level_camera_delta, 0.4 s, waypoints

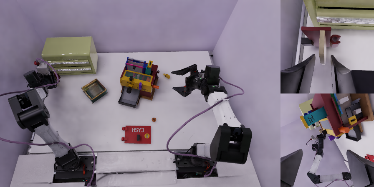R 188 735 517, -60 48 64, 19 86 -48, 87. L -531 892 619, -7 49 87, 100 1 8, 31. Camera 958, 1 86 51, 100 -1 0

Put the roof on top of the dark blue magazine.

R500500500 L500500500500500500469
